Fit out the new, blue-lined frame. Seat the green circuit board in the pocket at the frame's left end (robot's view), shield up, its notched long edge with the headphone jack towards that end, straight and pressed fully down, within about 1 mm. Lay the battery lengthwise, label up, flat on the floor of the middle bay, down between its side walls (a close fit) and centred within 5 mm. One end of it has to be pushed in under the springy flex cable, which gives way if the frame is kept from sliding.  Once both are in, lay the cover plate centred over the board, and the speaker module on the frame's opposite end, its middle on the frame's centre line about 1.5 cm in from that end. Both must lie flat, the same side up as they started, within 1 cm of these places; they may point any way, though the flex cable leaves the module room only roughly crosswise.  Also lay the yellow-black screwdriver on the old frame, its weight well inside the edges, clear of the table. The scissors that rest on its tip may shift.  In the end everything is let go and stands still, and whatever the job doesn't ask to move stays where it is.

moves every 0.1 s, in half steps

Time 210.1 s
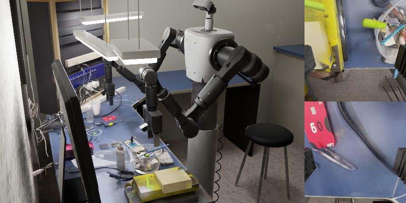C520 R425694783501600498465502594080e485675814 L499665581504600500468501595080e540660609

L485484501500514500492
L471472504498530499492
R499502504 L480480501496518499500
L496496499
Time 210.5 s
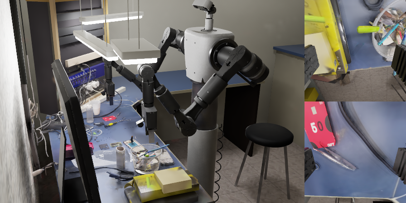C520 R425694783501600498465502594080e485675814 L495661581503600499481502598074e537657607

hold
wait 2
L494504504500508500500e503504499
L479510518497528503500e505506498
L458518538492552504500e510512495
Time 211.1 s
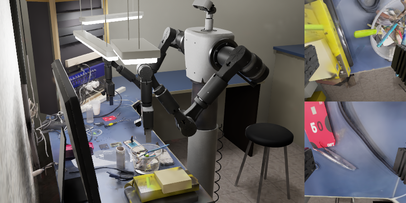C520 R425694783501600498465502594080e485675814 L491662584502600496496504600073e538658607

L446530565492572504500e515516495
L445544591493586502500e519520494
L453558615494596500500e521524495
L472570635497602497500e523524496
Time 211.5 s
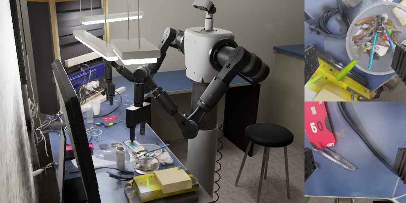C520 R425694783501600498465502594080e485675814 L479672606495600493561508579073e541662605

L494580643500598494500e523524496
L517580640503590491500e522522499
L533574625506576489500e519518501
L535558596505556491500e515514501
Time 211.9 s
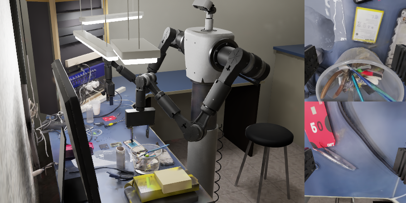C520 R425694783501600498465502594080e485675814 L482687635498600500596502527073e545666605

L527536555502534494500e510510502
L512514519501512496500e504504501
L503504503
hold
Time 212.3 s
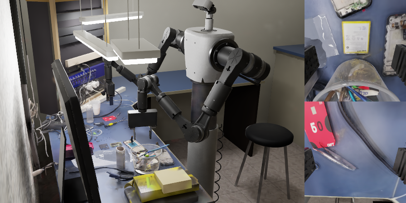C520 R425694783501600498465502594080e485675814 L485690640500600501599500517073e547668605

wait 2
L497542501e518514496
L499620502e551536489
L510636497e558540487
L515572495e532520493
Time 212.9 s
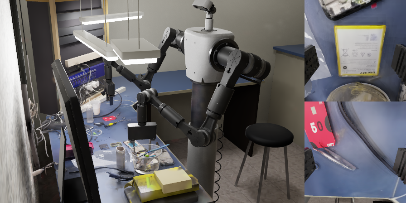C520 R425694783501600498465502594080e485675814 L484710640500600501598500518073e554672604

L508518496
hold
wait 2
L502510501e506504500
L506530502e515510499
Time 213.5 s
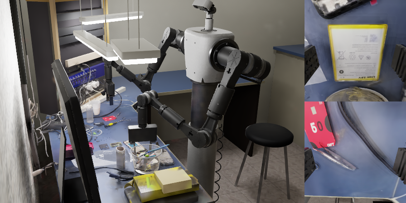C520 R425694783501600498465502594080e485675814 L485712640500600501598500517073e555673603

L508536501e518512498
L507520498e511506498
L504506500
hold
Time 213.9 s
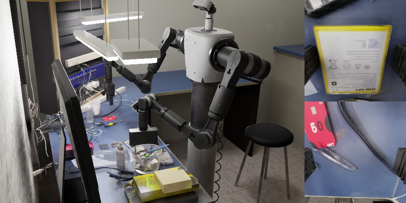C520 R425694783501600498465502594080e485675814 L486716640500600501598500517073e557674603

hold
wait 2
L500500500500500500460
L500500500500500500460
L500500500500500500460
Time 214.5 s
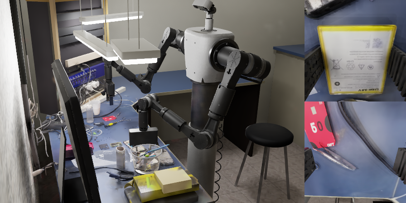C520 R425694783501600498465502594080e485675814 L486716640500600501598500517059e557674603

L500500500500500500460
L500500500500500500460
L500488500
L500476500
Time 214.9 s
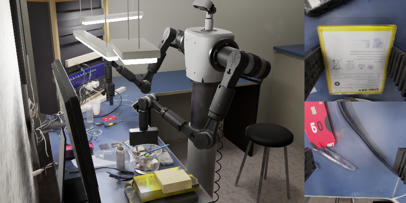C520 R425694783501600498465502594080e485675814 L486715640500600501599500517059e557674604

L486460527499486502490
L474450552500470500490
L481468540502482501490
L490488516
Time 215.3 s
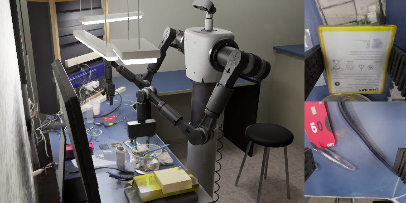C520 R425694783501600498465502594080e485675814 L483708647500600501595500530059e552673611

hold
hold
L497500508500496500490e497498503
L488506526500486500490e489494513
L478510547500478500490e478490524
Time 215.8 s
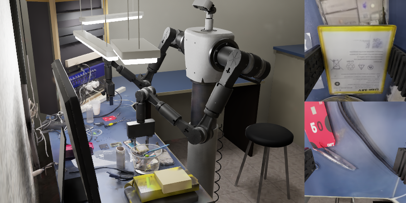C520 R425694783501600498465502594080e485675814 L482709650501600501593499538059e550672612

L477510557500474500490e474488529
L478508554499474502490e477488528
L487504536499484502490e484492520
L494500515e493496508
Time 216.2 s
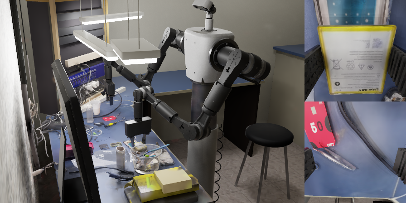C520 R425694783501600498465502594080e485675814 L479711659500600501586500551059e547670617

hold
hold
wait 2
L492504510e493496508
L476512530e483488524
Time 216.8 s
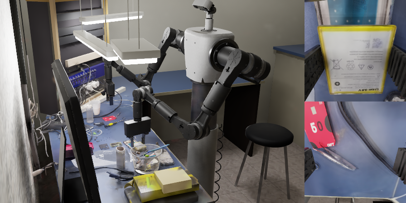C520 R425694783501600498465502594080e485675814 L477712661500600501586500552059e546670618

L473514533e480488527
L487504519e488492515
L496500505
hold
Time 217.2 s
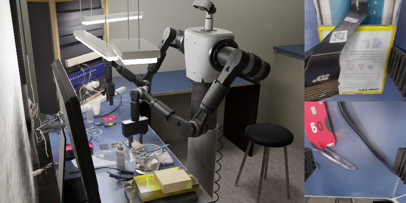C520 R425694783501600498465502594080e485675814 L474713664500600501586500552059e543668621

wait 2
L503504499e503502497
L506514496e507506494
L507516494e508506495
L503508497e505504498
hold
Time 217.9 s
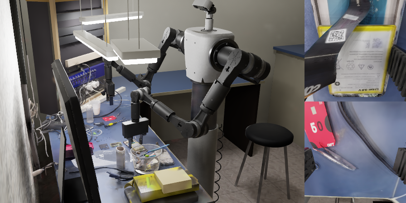C520 R425694783501600498465502594080e485675814 L474714664499600501586500552059e544669620

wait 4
L503500499
L503498499501500498514
L500498500501500498506
L500484500
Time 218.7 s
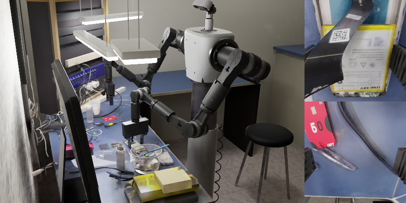C520 R425694783501600498465502594080e485675814 L475714664500600501586500552069e544669620

L500470500
L513460475499500502460
L529454449499500502460
L535456438500498500460
